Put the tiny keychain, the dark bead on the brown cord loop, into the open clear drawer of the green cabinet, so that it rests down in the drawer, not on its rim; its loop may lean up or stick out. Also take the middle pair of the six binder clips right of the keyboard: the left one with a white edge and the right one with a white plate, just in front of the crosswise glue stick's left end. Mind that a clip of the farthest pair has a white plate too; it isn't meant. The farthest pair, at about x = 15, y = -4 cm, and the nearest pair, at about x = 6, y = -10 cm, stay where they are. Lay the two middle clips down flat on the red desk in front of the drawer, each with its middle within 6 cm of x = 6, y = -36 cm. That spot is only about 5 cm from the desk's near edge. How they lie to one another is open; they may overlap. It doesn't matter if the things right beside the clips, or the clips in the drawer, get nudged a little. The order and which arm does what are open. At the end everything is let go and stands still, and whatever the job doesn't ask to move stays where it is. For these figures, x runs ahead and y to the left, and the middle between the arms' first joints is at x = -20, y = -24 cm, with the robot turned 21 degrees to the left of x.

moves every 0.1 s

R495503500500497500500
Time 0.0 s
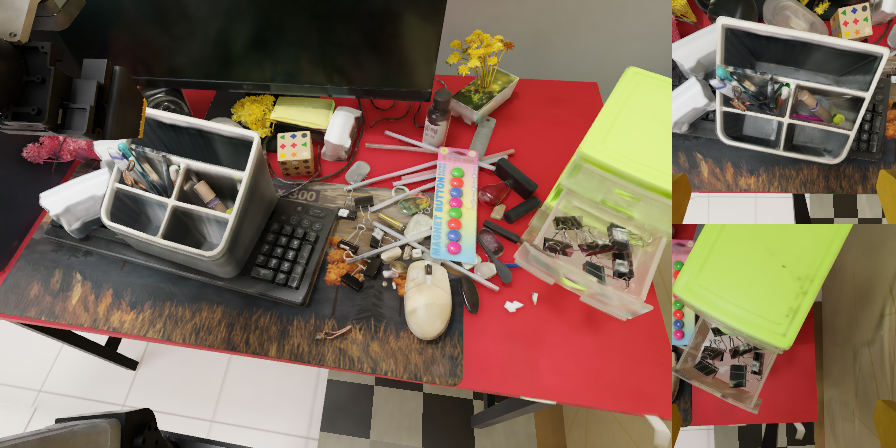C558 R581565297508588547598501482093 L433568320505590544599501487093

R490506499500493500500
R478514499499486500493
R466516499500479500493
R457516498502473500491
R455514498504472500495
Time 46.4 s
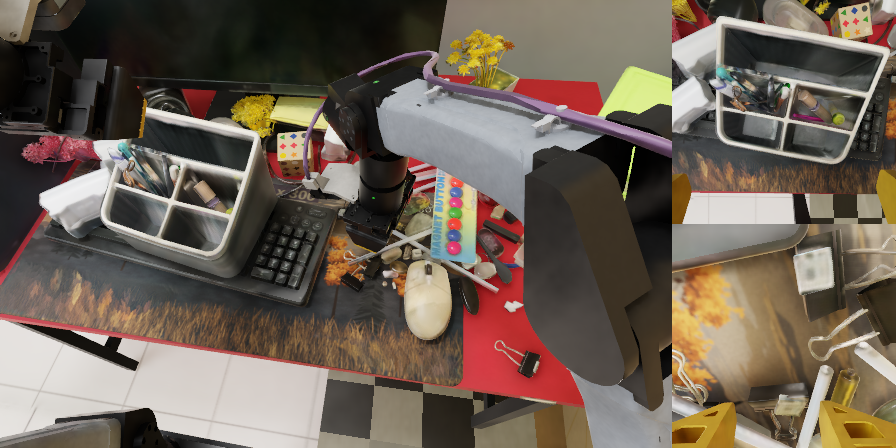C558 R504634326497600501545500589037 L433568320505590544599501487093

R500511499
R500510499
R500510500
R500510500
R500510500
R500509500
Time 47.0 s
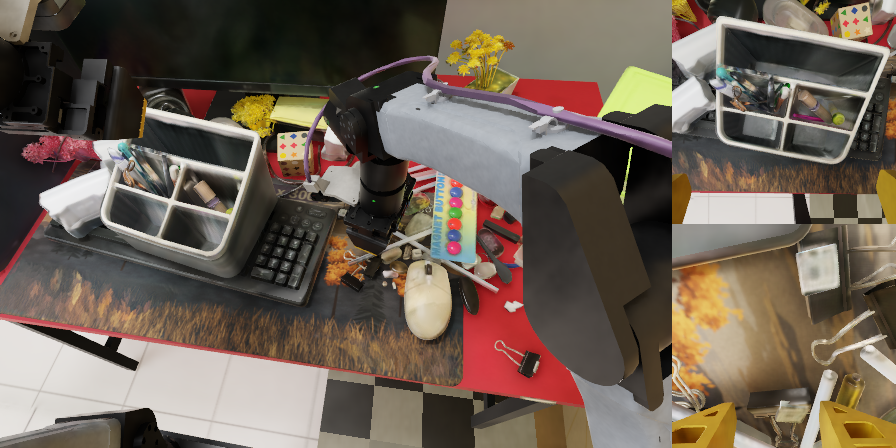C558 R504635326497600501545500589037 L433568320505590544599501487093

R500506500
R500503501
R500502500
hold
R500502499
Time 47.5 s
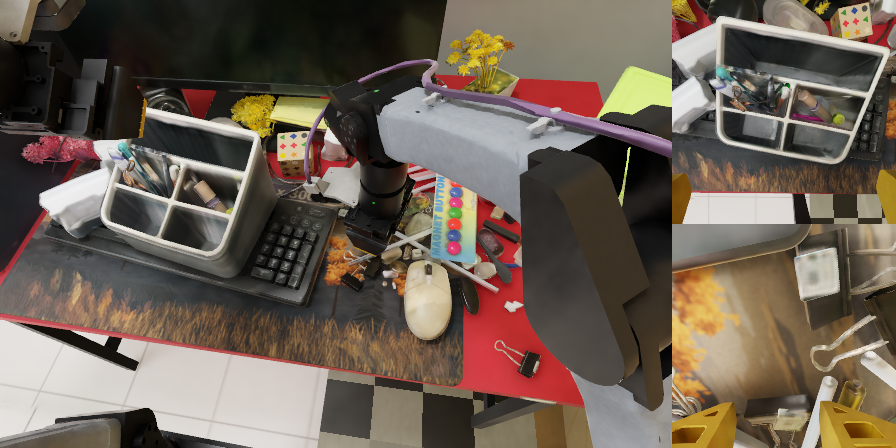C558 R504636326496600502545500589038 L433568320505590544599501487093

R501502499
R501502499
R501502499
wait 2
R501502499
R502503498
R502503498
R501502498
R501502498
R501502498
R502502498499500499487
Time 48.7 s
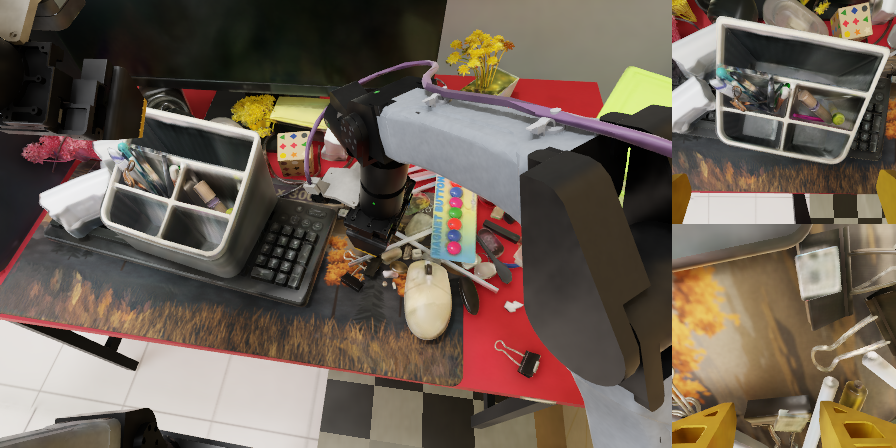C558 R504636326496600502545500589035 L433568320505590544599501487093

R501502498499500499487
R501502497499500499492
R501502498499500500494
R502502498499500500494
R501502498499500499494
R500502497499500499504
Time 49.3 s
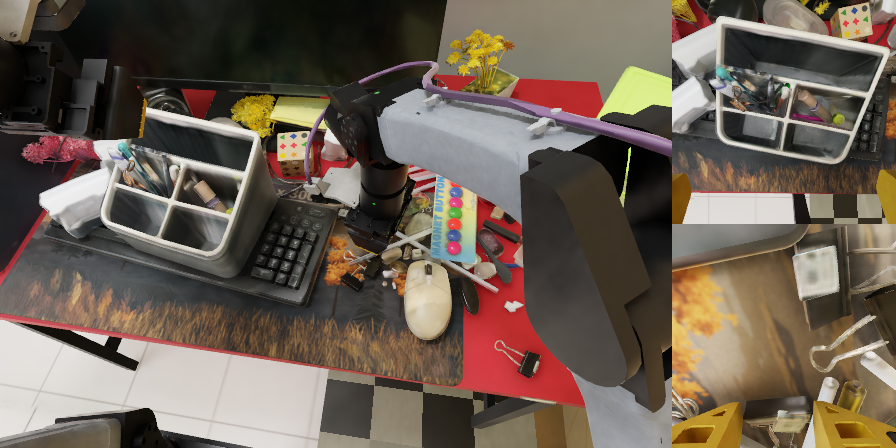C558 R504636326496600503545499589031 L433568320505590544599501487093

R501502497
R502502498
R502502498
R501502498
R501502498
R501502498
R501501498
R501501498
R501501498
R501501498
R501501498
R501501498
R501501498
R501501498
R501501498
R501501498
R501501498
R501501498
R501501498
R501501498
R501501498
R499500500
R497499501
R493494504
R489488507
R486471509
R486455509502500502500
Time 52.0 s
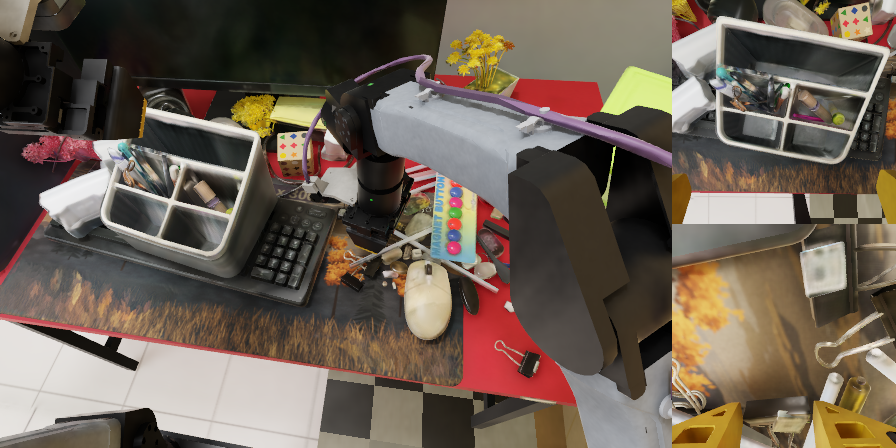C558 R504634326499600498545502589031 L433568320505590544599501487093

R494445497504503503500
R504445485504506503500
R513454471503509502500
R515455467506511503500
R514459469508512504500
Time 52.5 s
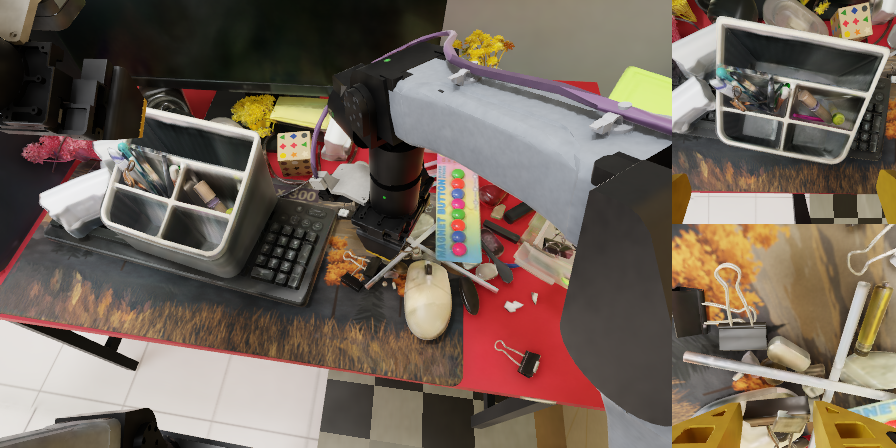C558 R510624314502600493552505585031 L433568320505590544599501487093

R506468482509509505500
R504472486510509506500
R505475485510510506500
R508474479511511506500
R501472491513509507500
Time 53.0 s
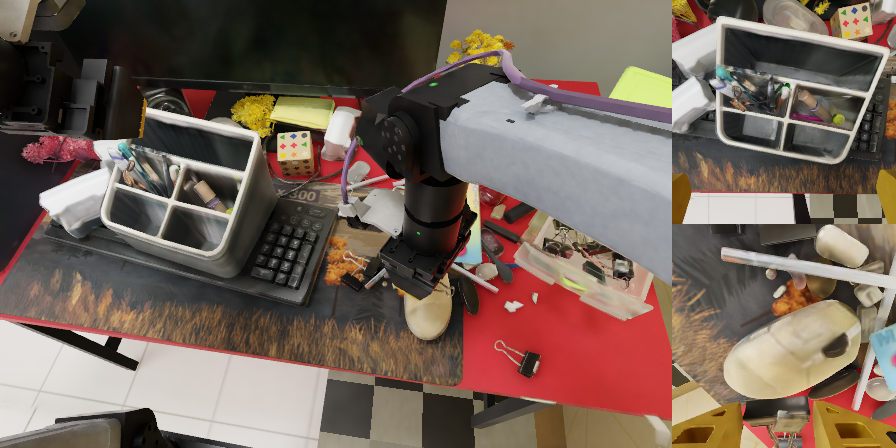C558 R518619299503599490562506579031 L433568320505590544599501487093

R504476495514508507500
R509482494513507507500
R517486488511507506500
R522488492512505507500
R525490498513504507500
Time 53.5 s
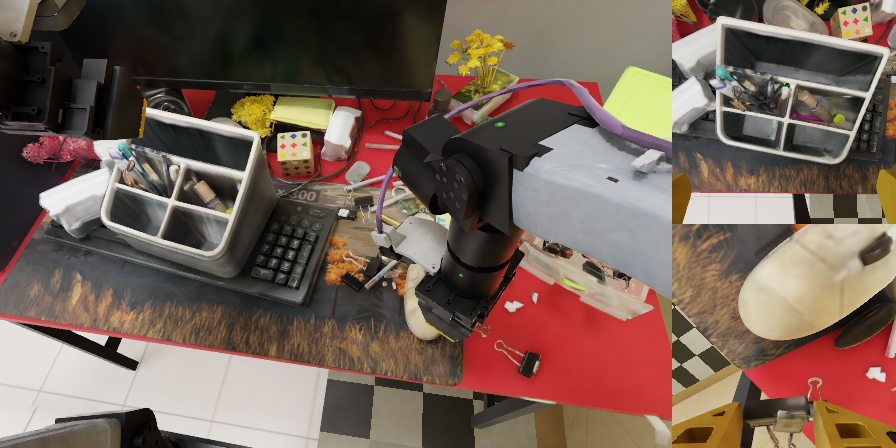C558 R527618287503600491567505574031 L433568320505590544599501487093

R527495500513502507500
R516494507513500507500
R516495508513498507500
R518496508514497506500
R526498503513497506500
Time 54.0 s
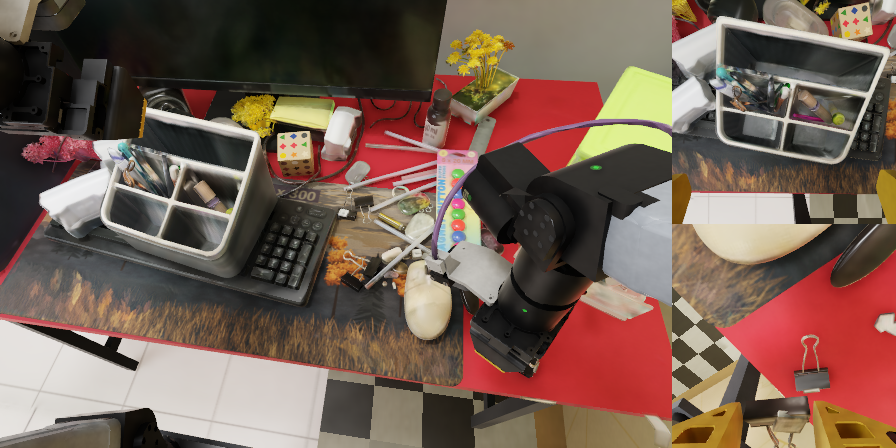C558 R539621280501600491570506571031 L433568320505590544599501487093

R518494507513497505500
R518497509514496505500
R521501508513496504500
R526504504513497504500
R520509510513497504500
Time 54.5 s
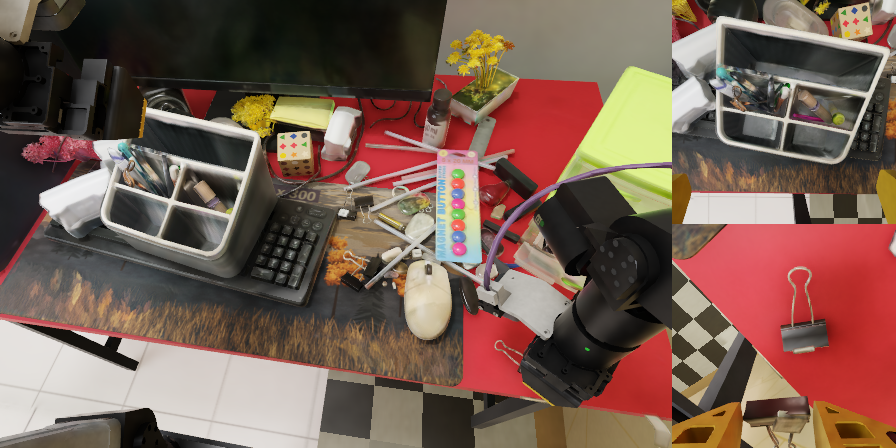C558 R551625272500600491571507570031 L433568320505590544599501487093

R512512516514495503500
R507513521514495503500
R503506525515496503500
R501504527515497502500
R499504527514497502500
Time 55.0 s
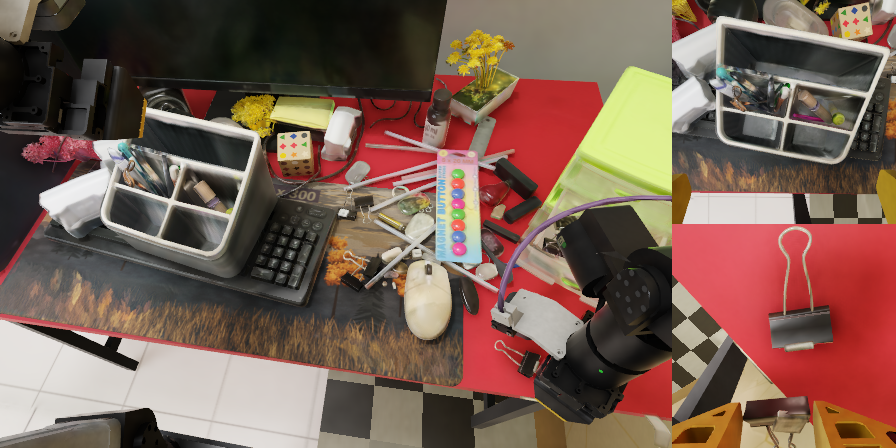C558 R554632270499600491569507572031 L433568320505590544599501487093

R499505525513498502500
R499504525512499502500
R500504524512499502500
R500504524512499502500
R500504523511499502500
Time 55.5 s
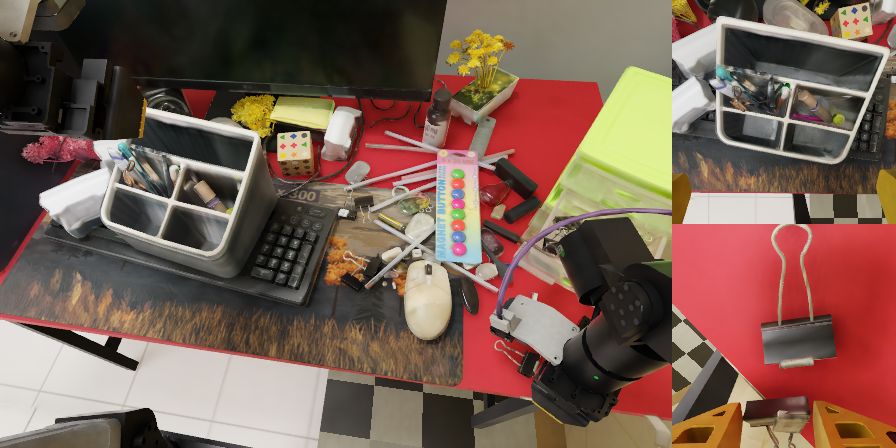C558 R555636270499600493568506573031 L433568320505590544599501487093

R499501524511499502500
R499500524511499502500
R499498523511499502500
R499497522511499502500
R498496522510499502500
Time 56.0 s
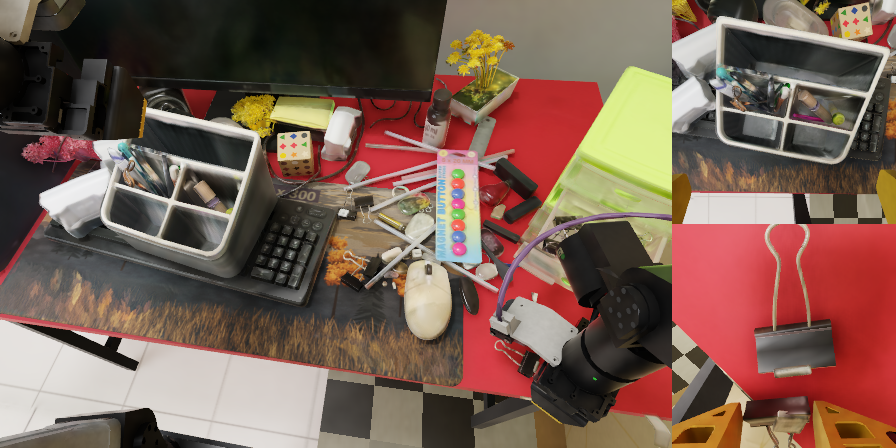C558 R555637270498600494568506573031 L433568320505590544599501487093

R498496522510499502500
R498496522510500502500
R498496522510500502500
R498496522510500501500
R498496520509500501500
R498496520509499501500
R499495520509499501500
R499495520509500501500
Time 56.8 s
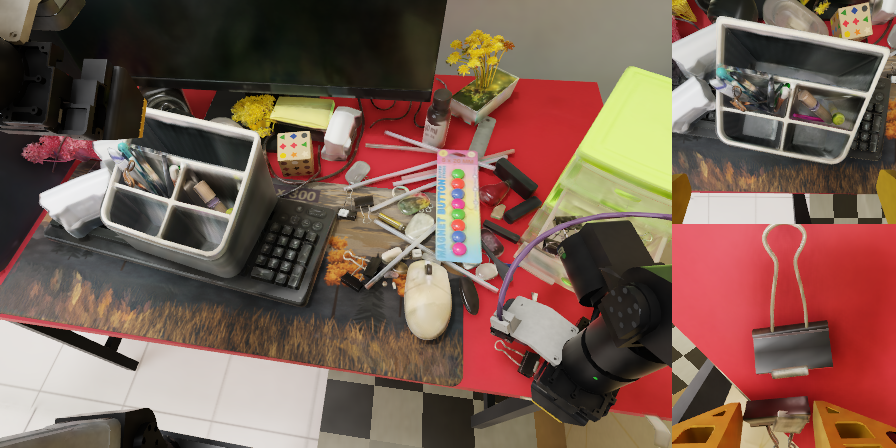C558 R555637271498600494568506573031 L433568320505590544599501487093

R500494520509500501500
R500493520509500501500
R500493520509500501500
R499493519509500501500
R499493519509500501500
R499493519509500501500
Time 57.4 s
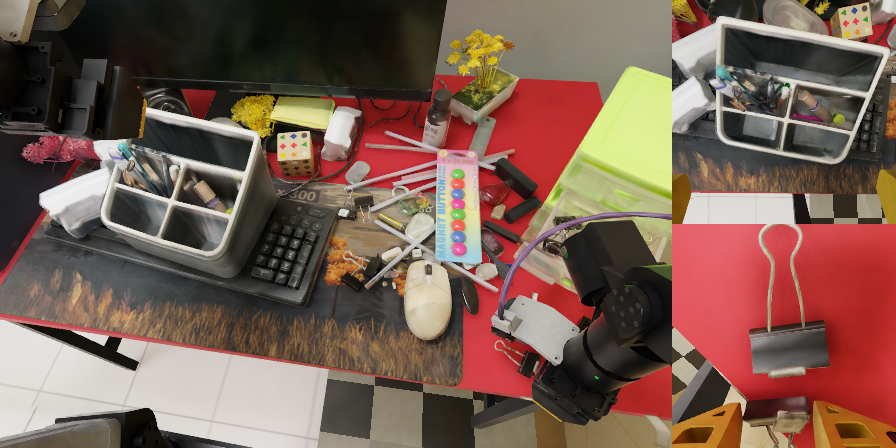C558 R556637271498600495568505573031 L433568320505590544599501487093

R499493519509500501500
R499493517508500501500
R499494511505499501500
R499494508503500500500
R499496505
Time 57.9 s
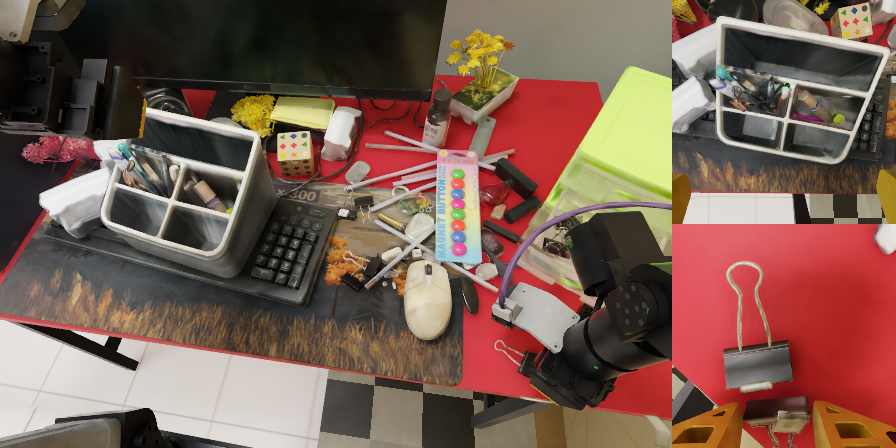C558 R556636276497600502568500574031 L433568320505590544599501487093

R499498502
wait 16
R500502498
R500503498
R500505498
R500506498
R500506498
R500506498
R500506498
R500506498
R500506498
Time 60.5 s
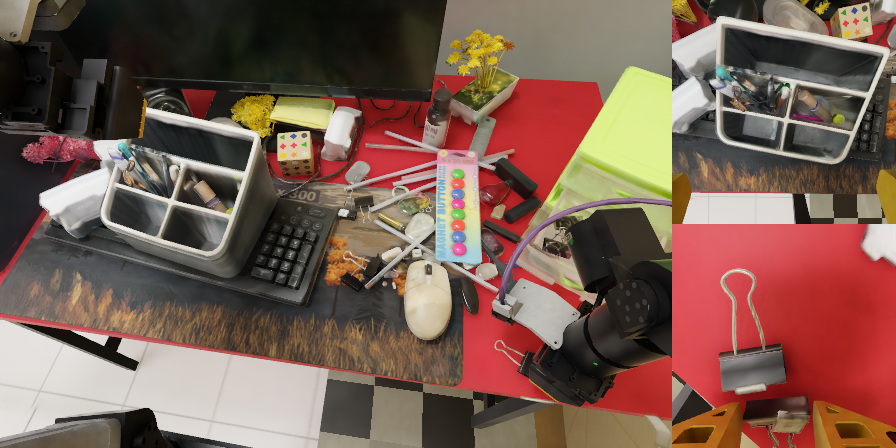C558 R556636277497600503568500573031 L433568320505590544599501487093

R500506498
R500504498
R500503499
hold
hold
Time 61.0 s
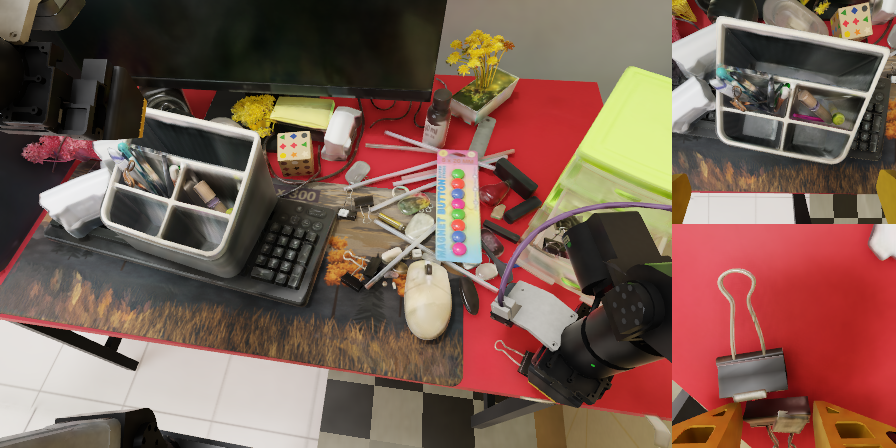C558 R556637276497600503568500573031 L433568320505590544599501487093

hold
R500500499500499500514
R500500499500499500508
hold
hold
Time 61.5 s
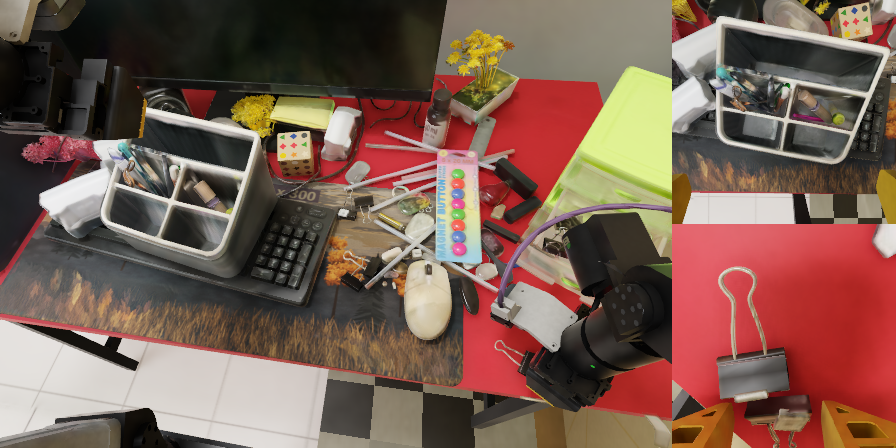C558 R556637276497600503568500573040 L433568320505590544599501487093

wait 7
R500492500
R499486500
R491470502500502500500
R483454505500504500500
R473454513500509500500
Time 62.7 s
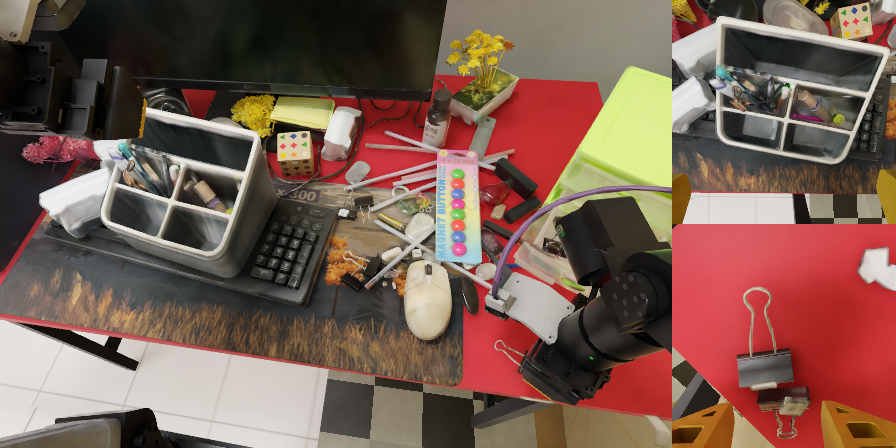C558 R552630279497600505567498575039 L433568320505590544599501487093

R469463513499515500500
R467475510496518500500
R479486504494517499500
R479487508495518499500
R475486512496519499500
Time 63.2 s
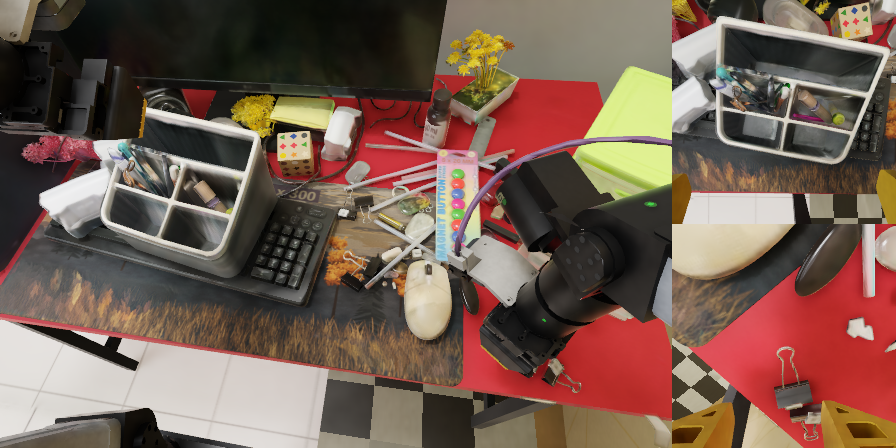C558 R540622284496600505575500566039 L433568320505590544599501487093

R467483518498519499500
R474486515498517499500
R475486514498519498500
R474485514497520498500
R471485517498520498500
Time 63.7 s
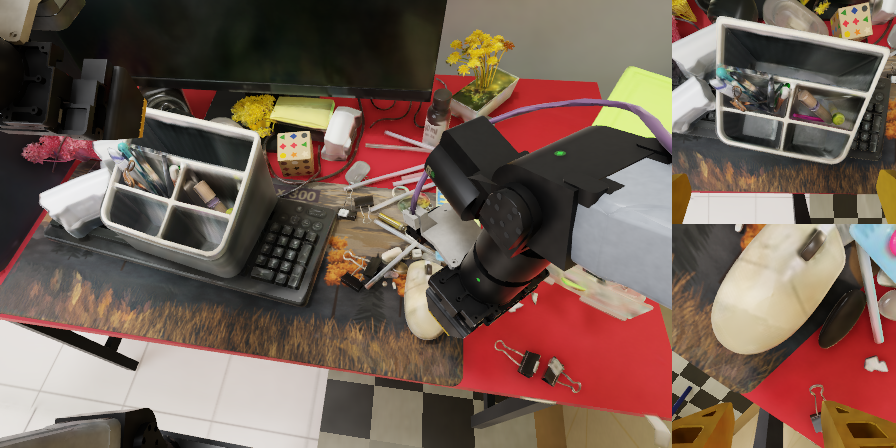C558 R526618291495600505585502553039 L433568320505590544599501487093

R475488515499524498500
R482492512499528497500
R487495509499531497495
R490497509500533497495
R492498509501533497500
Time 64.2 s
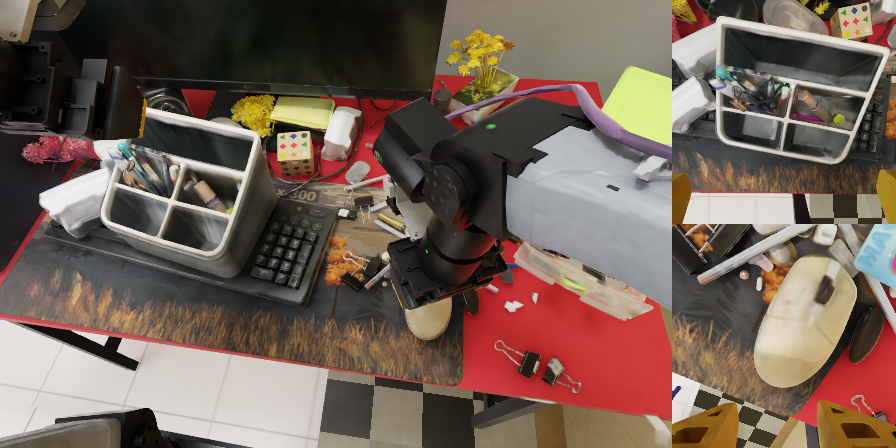C558 R517616295495600505596503527035 L433568320505590544599501487093

R491498510501533497500
R490498511502533497500
R490498512502533497500
R490498512503534497494
R490498513503534496494
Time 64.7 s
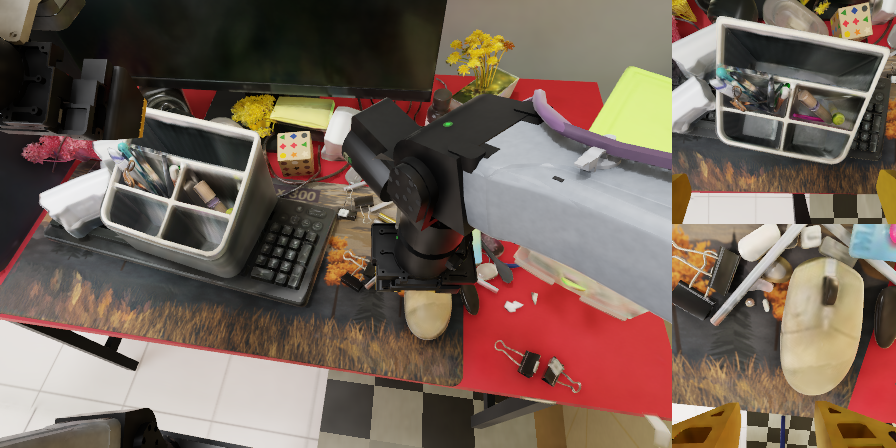C558 R512617298497600507600503491031 L433568320505590544599501487093

R491498513503534496495
R491498513503533496500
R493499511503533495500
R493499510502533495500
R493500510502533494500
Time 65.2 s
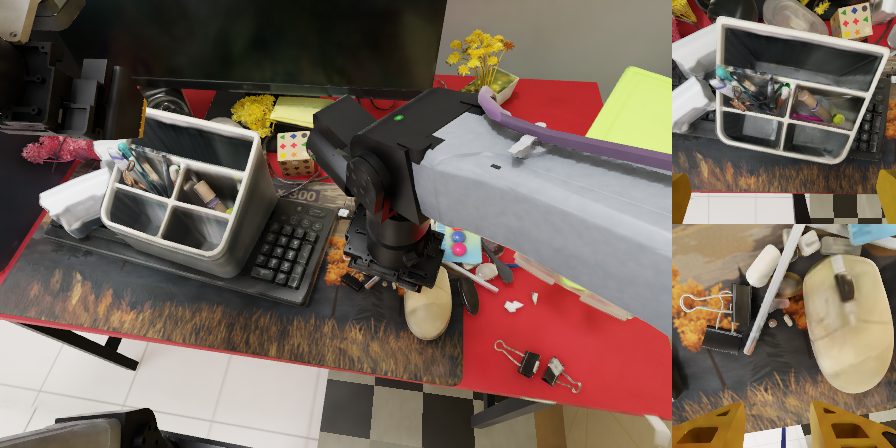C558 R505617301501600510590504457028 L433568320505590544599501487093

R494499510502534494500
R494503509501532494494
R495507508501530494494
R499513506501523494500
R502517504500516494500
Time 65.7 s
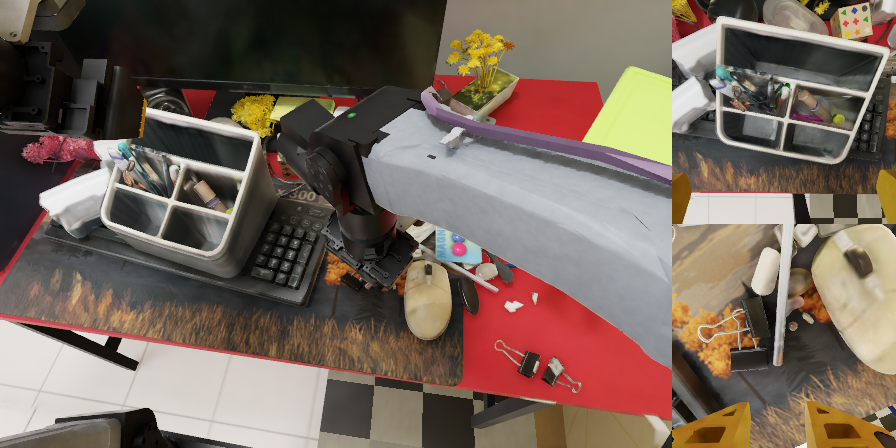C558 R501620304505600509573502432023 L433568320505590544599501487093

R503516504501511494500
R503516505501507495500
R502516506502505495500
R502515505502504495500
R503516504501504495500
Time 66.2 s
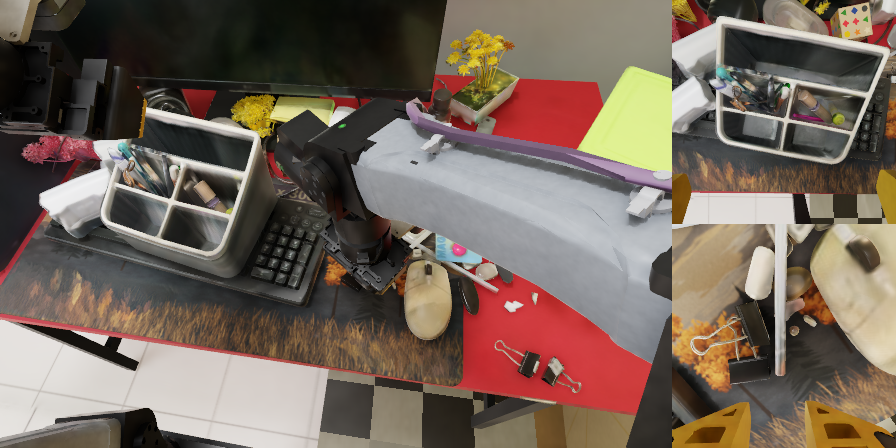C558 R500623304506599508569501428023 L433568320505590544599501487093

R504517504501503495500
R505518504501503496500
R505516503501503496500
R504512504501503496500
R504509504502503496500
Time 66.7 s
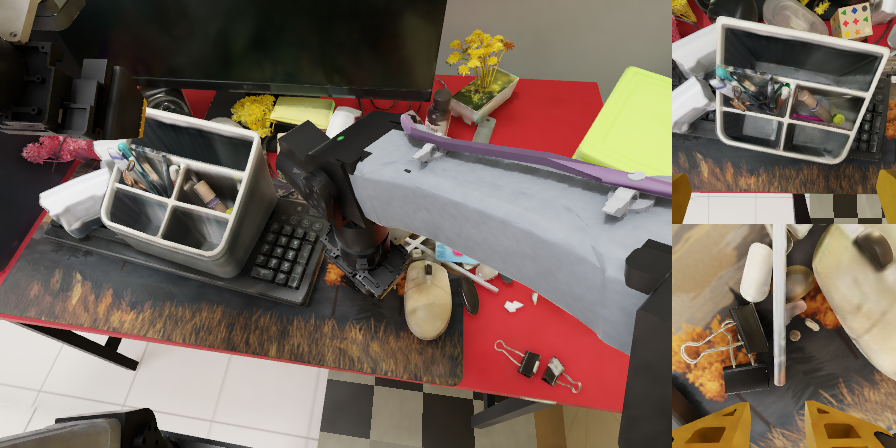C558 R500626304506599508569501428023 L433568320505590544599501487093

R504508504501503496500
R505508503501503495500
R505508503501502495500
R504506503501502496500
R503503502
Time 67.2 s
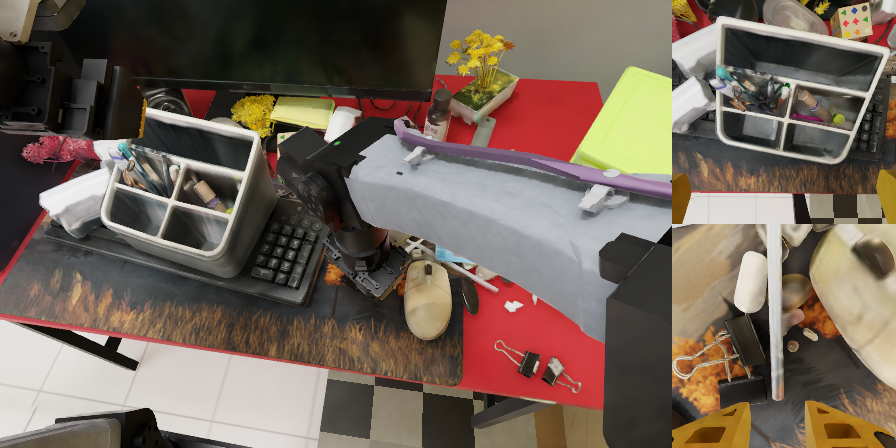C558 R501628305510599508568499426023 L433568320505590544599501487093

R501500502
hold
hold
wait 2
R500502500
R500504500
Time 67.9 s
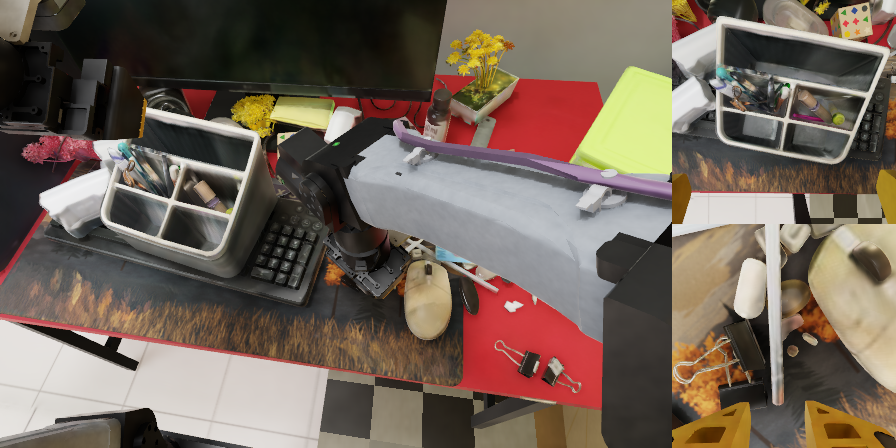C558 R501628305511599509567500426023 L433568320505590544599501487093

R501508500500499500500
R502511500
R503513499499498500500
R502511500
R502510500
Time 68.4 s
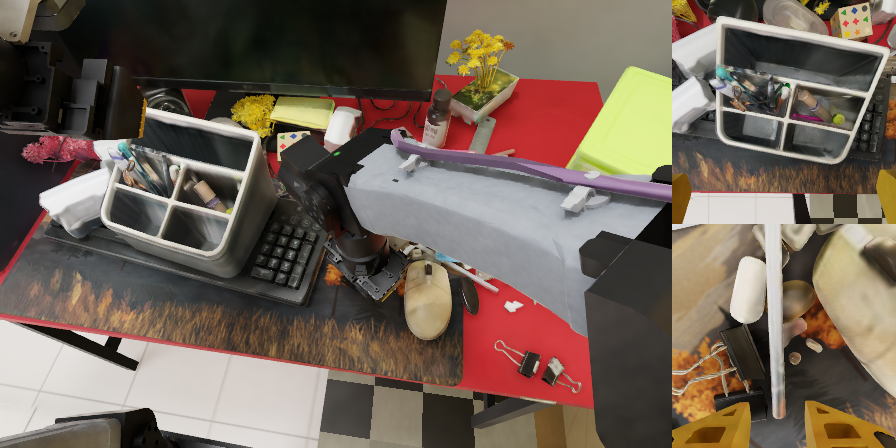C558 R501631306510599509567500426023 L433568320505590544599501487093

R502510500
R503510500
R503509500
R503508500
R503506499
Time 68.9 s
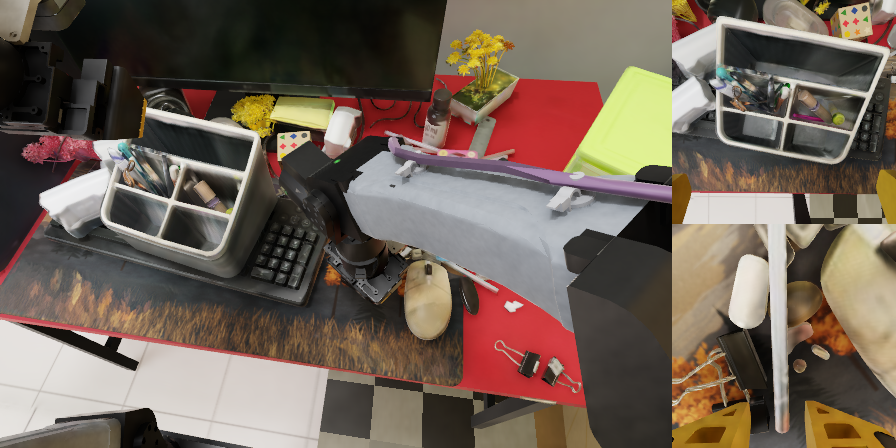C558 R501634306510599510567501426023 L433568320505590544599501487093

R503505499
R503504499
R503503499
R504503499499498499484
R504503499499498499484
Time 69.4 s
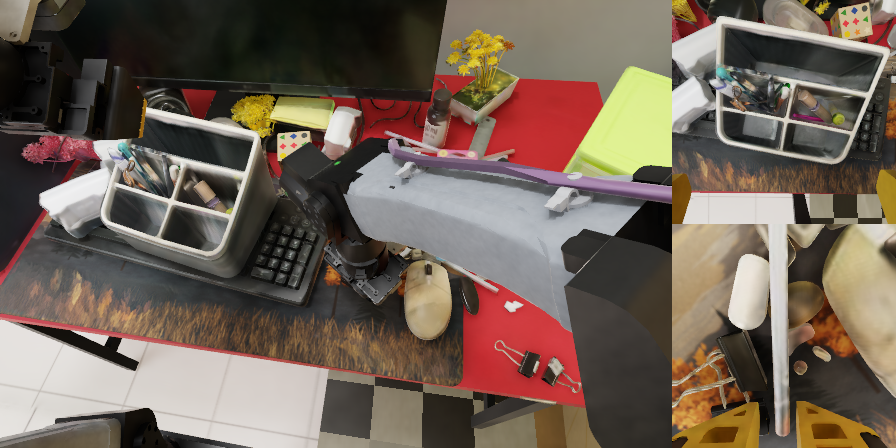C558 R501634306510599510567501426010 L433568320505590544599501487093

R504503499499498499493
R502502500
hold
hold
R500501500499500500507
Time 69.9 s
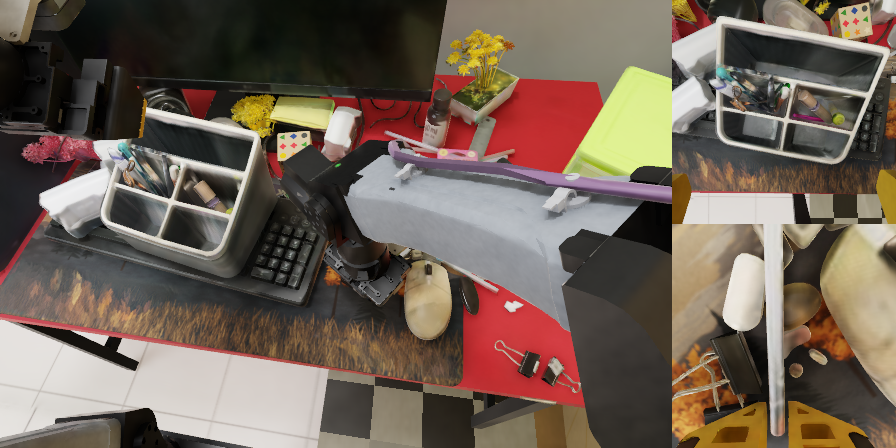C558 R501635305511599510569500428006 L433568320505590544599501487093

hold
hold
hold
hold
R499498500
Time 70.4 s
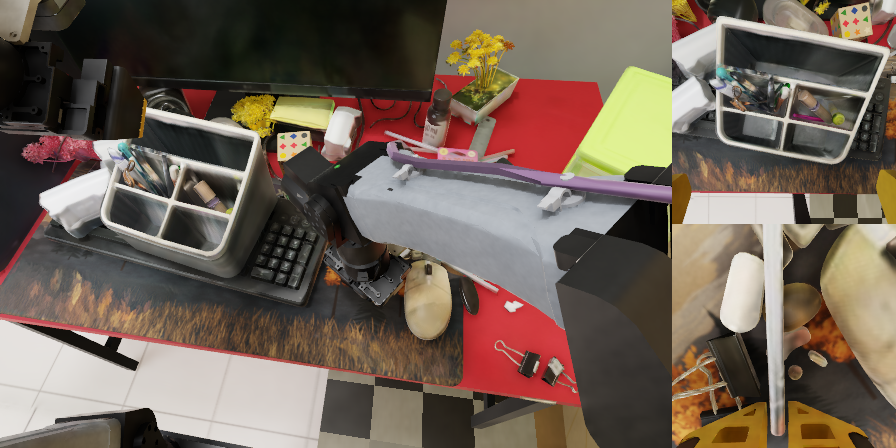C558 R501635305511599509569499428006 L433568320505590544599501487093

hold
hold
R499498500
hold
R499498500
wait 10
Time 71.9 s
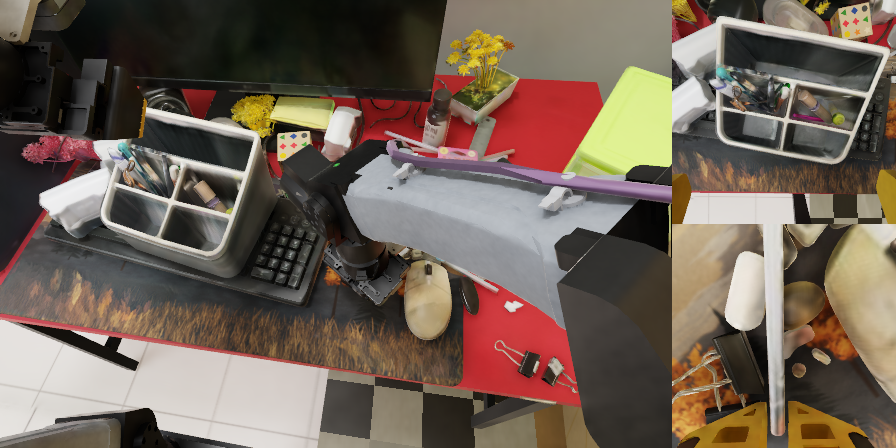C558 R501635306510599509569499428006 L433568320505590544599501487093

hold
hold
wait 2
R500498500
R500497500
R500492500499500502505
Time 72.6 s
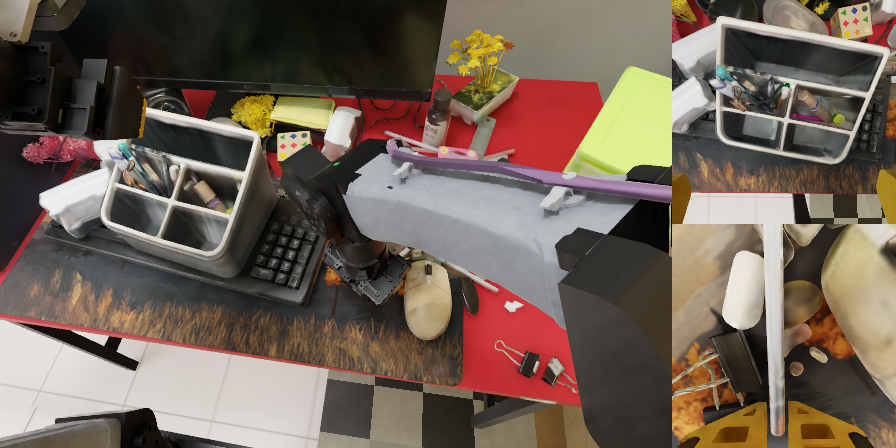C558 R501634305511599509569499428006 L433568320505590544599501487093

R500488500497500504500
R498486502496504505500
R497486505497506505500
R494490508498511503500
R492496508498515501500
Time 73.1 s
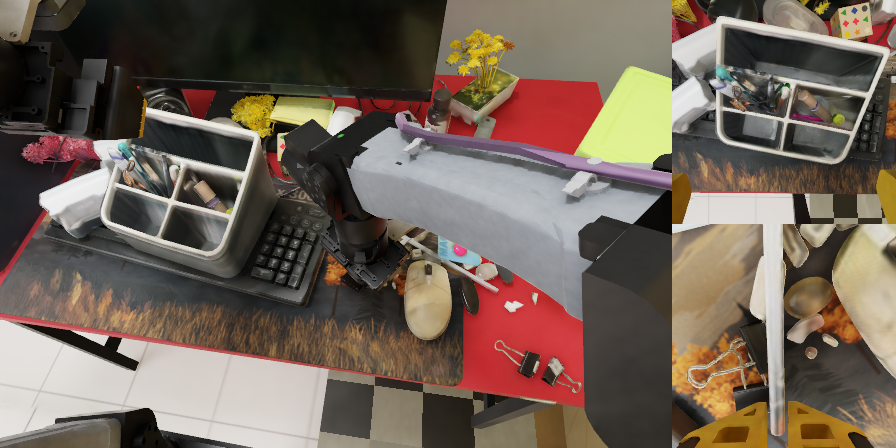C558 R499630308505600506565501424006 L433568320505590544599501487093

R492501509498518500500
R495503508498518499500
R498501505498516499500
R500500505499514499500
R500500505499513499500
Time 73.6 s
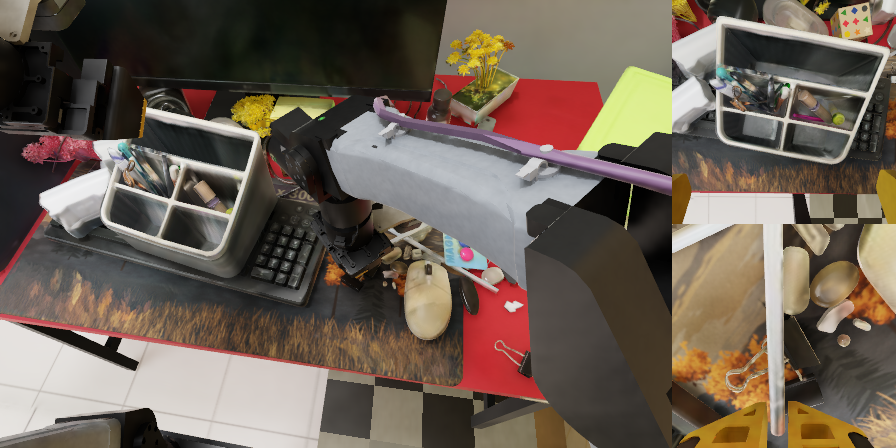C558 R495630312506600504551501414006 L433568320505590544599501487093

R500501506499513499500
R500502505499511499500
R501503504499511499500
R502502503498510499500
R502502502499508499500
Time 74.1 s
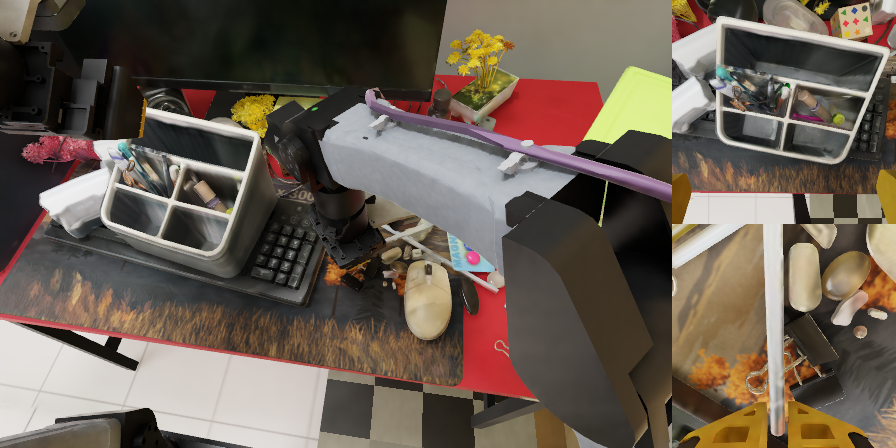C558 R494630314506600503542501409006 L433568320505590544599501487093

R503502501499506499500
R504502499499504499500
R504502499499503499500
R504502499
R504502499
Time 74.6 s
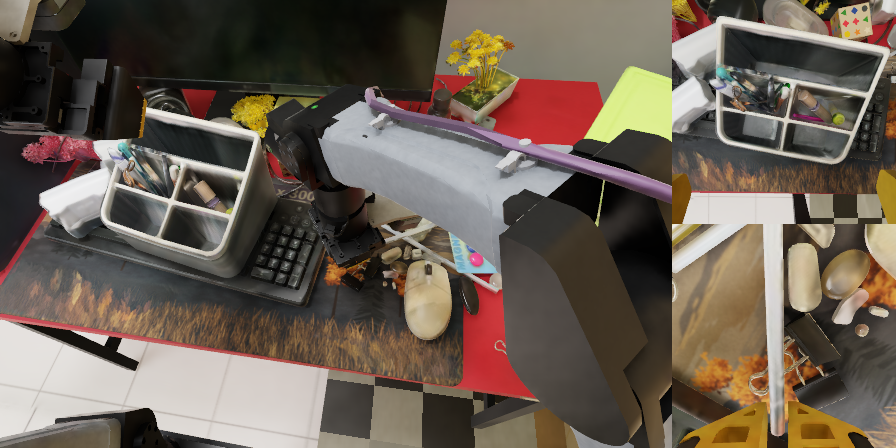C558 R494630315506600503539501408006 L433568320505590544599501487093

R503502499
R503501499
R502502499
R501501499
hold
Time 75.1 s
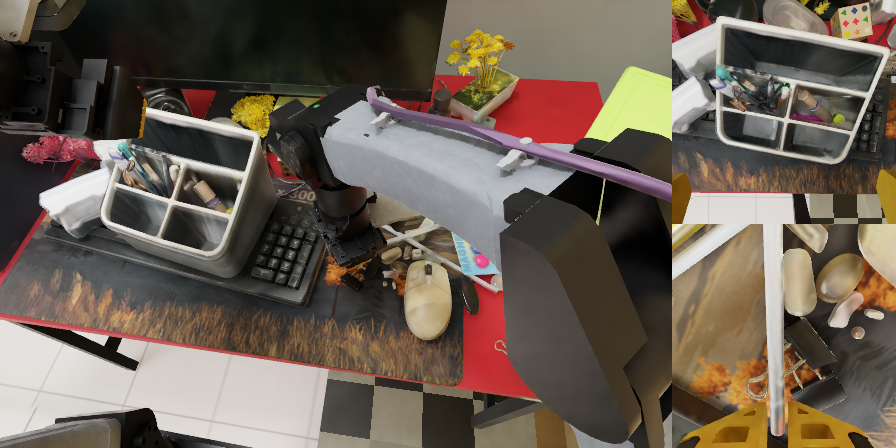C558 R495630315506600502538500407006 L433568320505590544599501487093

hold
hold
hold
R500502500500500499500
R501504501501500498500
R501507501502500496500
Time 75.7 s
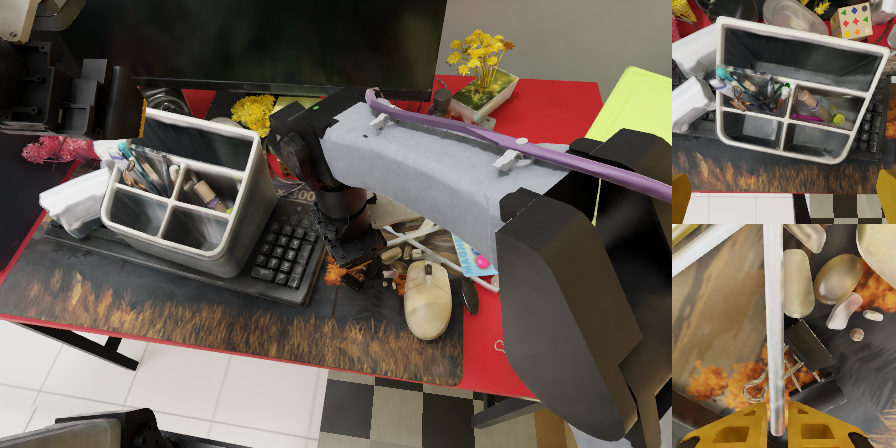C558 R495631314507600501537499407006 L433568320505590544599501487093

R501508502503499495500
R501509503503499494500
R503510505504499493500
R501509505505499493500
R500505505506499494500
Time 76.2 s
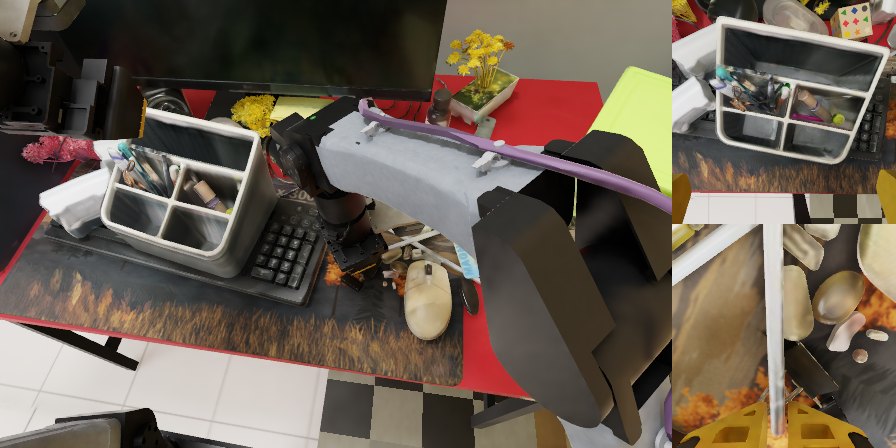C558 R497634315513599501536497407006 L433568320505590544599501487093

R497504504505499496500
R497504503505499496500
R497503503504499497500
R497503503504498498500
R497502503504498498500
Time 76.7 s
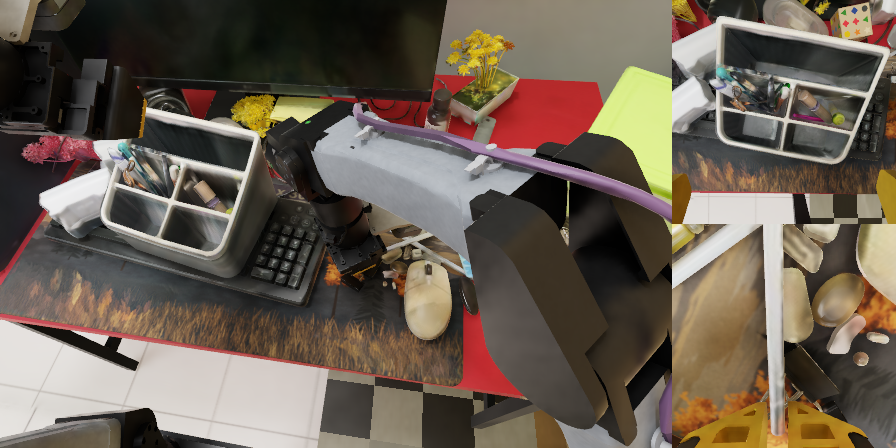C558 R497635315515599502536497407006 L433568320505590544599501487093

R497503503504498498500
R497502503504498498500
R497502503503498499500
R497502504
R498501504
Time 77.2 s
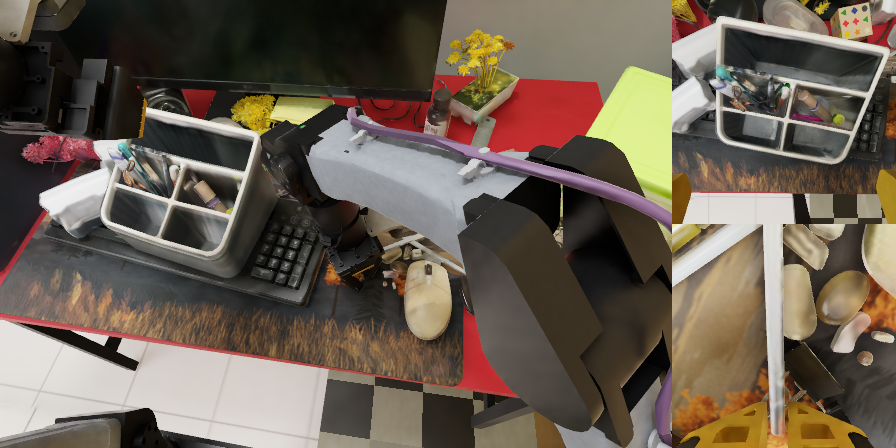C558 R496635315517599505537498407006 L433568320505590544599501487093

R499501503
hold
hold
hold
hold
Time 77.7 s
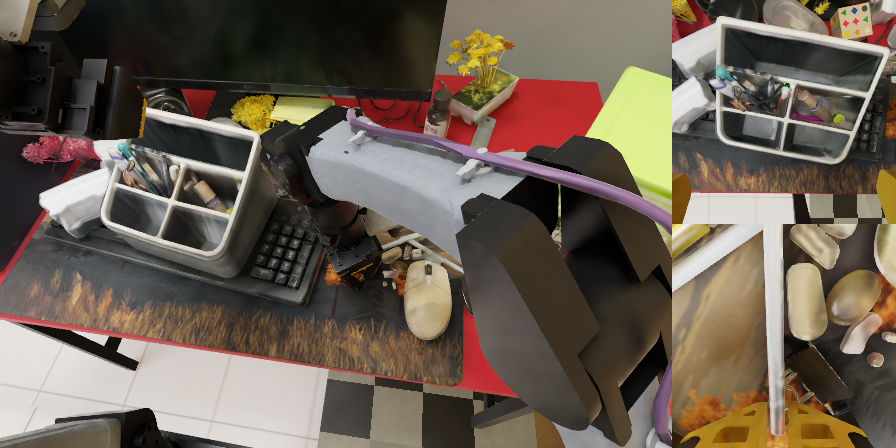C558 R496635316516599506537499407006 L433568320505590544599501487093

R500500499500500500514
R501500499500500500509
hold
hold
hold
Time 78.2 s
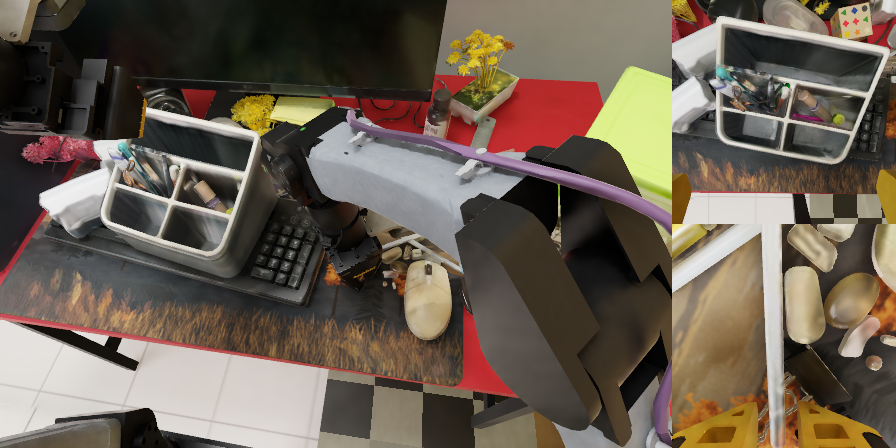C558 R496636316517598506537499407015 L433568320505590544599501487093

hold
R499498500
R499498500
R499498500
R499498500
R499498500
R499498500
R499498500
R499498500
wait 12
R499495500
R499492500
R500479500
R500467500
R505461502500495500500
R512460502499490499500
R522469503498483499510
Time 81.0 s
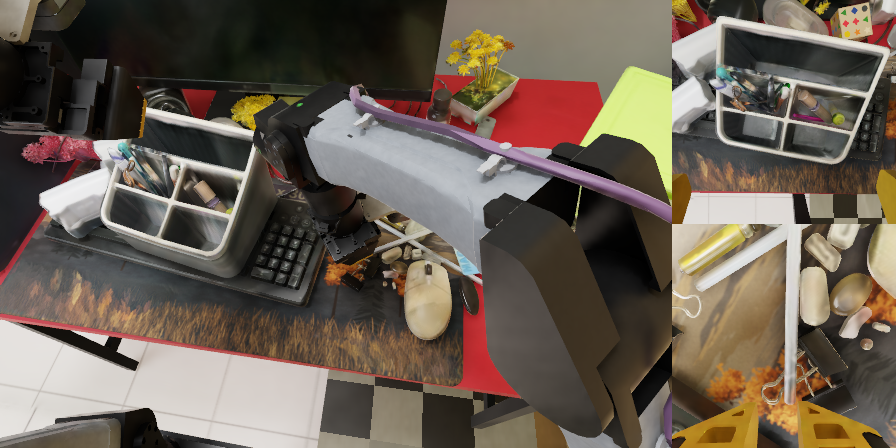C558 R495628317515599508542501409017 L433568320505590544599501487093

R528477507498478499510
R533484511498475499514
R535490512497473498508
R531494514498471499511
R526495515499469500508
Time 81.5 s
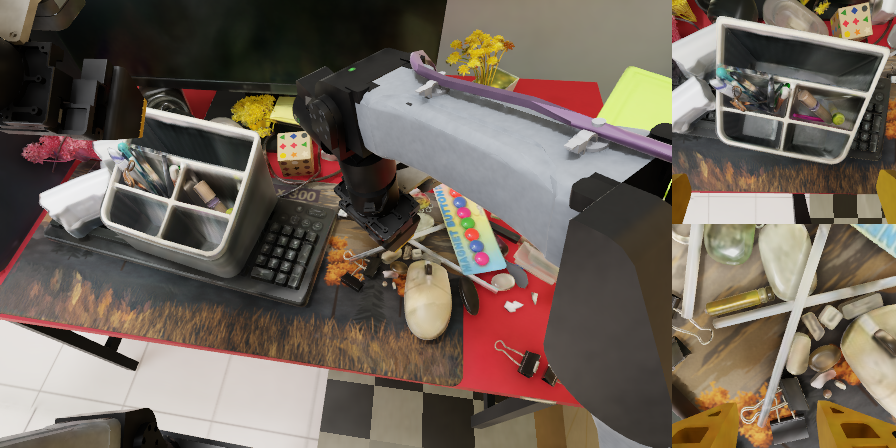C558 R507622320514599509567497425037 L433568320505590544599501487093

R525494516500469502512
R524492518501469503508
R524491518501469503511
R523492519502469503507
R522493518502469503511
